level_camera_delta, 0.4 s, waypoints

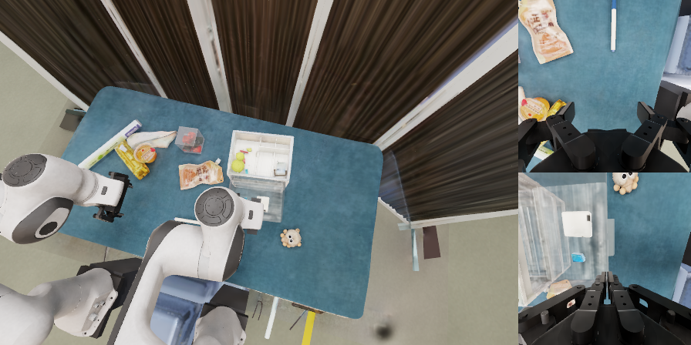R -77 725 76, 1 100 6, -13 6 -99, 3. L -437 724 125, 0 100 0, -15 0 -99, 85. Camera 956, 0 96 29, 100 0 0

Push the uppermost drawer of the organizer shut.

R495545479510500498497 L500500500501500500501
